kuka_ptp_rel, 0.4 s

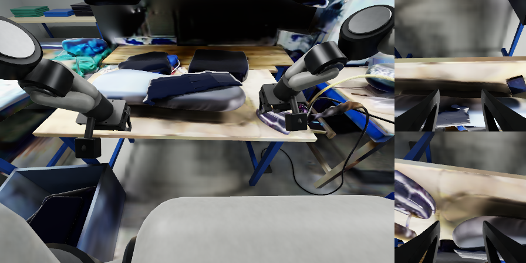R joints -81 72 -71 -120 -44 -46 -51, 433 -170 186, 33 3 -94, -10 99 0, 47. L joints -87 94 -80 -126 -61 -52 -30, 363 275 189, 34 -2 -94, 7 100 0, 47. Torso joints 480. Base. Camera 62 58 492, 68 0 -73, -1 -100 -1

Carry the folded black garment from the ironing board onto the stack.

R: GRIP(46.2)
L: GRIP(46.4)
SET_base({forward 19.4, left -4.5, turn_left 0.70})
